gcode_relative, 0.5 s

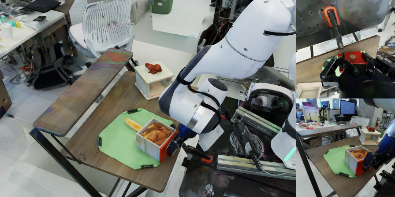R 398 179 49, 30 14 -94, 19 96 20, 69. Camera 204 800 874, 33 -67 -66, -90 -44 0

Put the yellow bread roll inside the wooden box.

G91 G1 X-6.4 Y-0.2 Z44.3 A0.2 B0.1 C5.9 S67.9
